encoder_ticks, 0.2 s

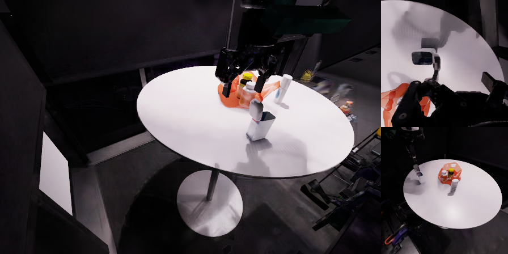R joints 3 13 21 -125 -6 137 43, 514 222 164, 2 -1 -100, 24 97 -1, 88. Camera 294 520 332, 65 -44 -62, -54 -84 3
2086,2200,2285,623,1984,3611,2533,88

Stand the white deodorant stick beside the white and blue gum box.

2080,2201,2293,631,2003,3595,2527,88
